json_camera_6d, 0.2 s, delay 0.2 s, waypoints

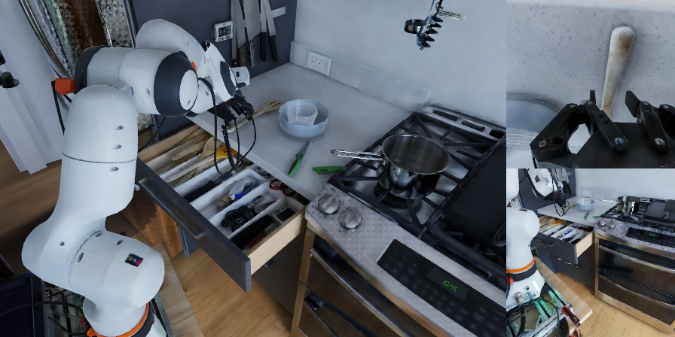R -31 -197 1249, 36 42 84, -72 -45 53, 49. Camera 720, -1 -75 -66
{"arm": {"position": [-0.031, -0.197, 1.249], "rotation": [-0.595, 0.791, -0.139, -0.720, -0.448, 0.530], "gripper": 0.049}}

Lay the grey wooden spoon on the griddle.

{"arm": {"position": [-0.028, -0.188, 1.268], "rotation": [-0.590, 0.799, -0.119, -0.721, -0.454, 0.523], "gripper": 0.049}}
